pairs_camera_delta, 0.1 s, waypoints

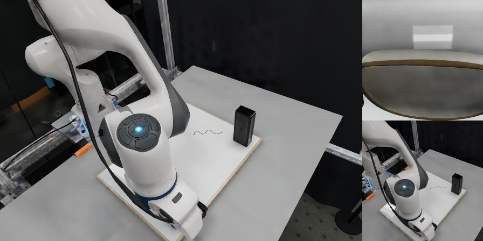R -38 219 573, 9 72 69, 75 40 -53, 55. Camera 582, -10 -72 -68

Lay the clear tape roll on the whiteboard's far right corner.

position x=-3 y=-2 z=-1 rotation rx=-0.1 ry=-0.2 rz=-0.1 grip=-6
